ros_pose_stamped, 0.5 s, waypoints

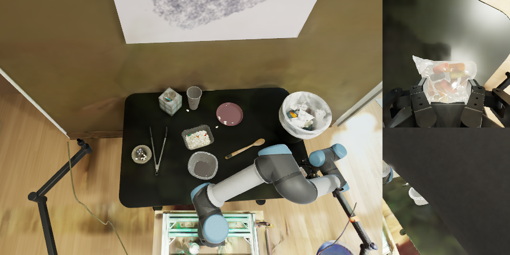R 326 -547 78, -14 32 -94, -91 -41 0, 56. Camera -86 140 1496, 45 -2 -89, 0 -100 2
pose: {position: {x: 0.3265, y: -0.5470, z: 0.0784}, orientation: {x: -0.826, y: 0.535, z: 0.149, w: 0.096}}
gripper: {position: 0.0563}

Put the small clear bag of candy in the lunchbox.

pose: {position: {x: 0.3379, y: -0.3668, z: 0.1442}, orientation: {x: -0.773, y: 0.630, z: 0.077, w: -0.013}}
gripper: {position: 0.0162}
